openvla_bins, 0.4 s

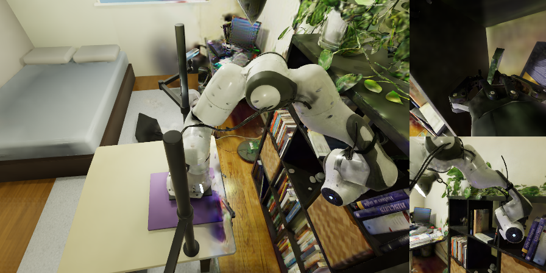R 709 92 781, 87 -31 38, 47 73 -49, 43. Camera 1156, 0 -69 -72

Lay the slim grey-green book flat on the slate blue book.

139 131 128 151 142 162 104
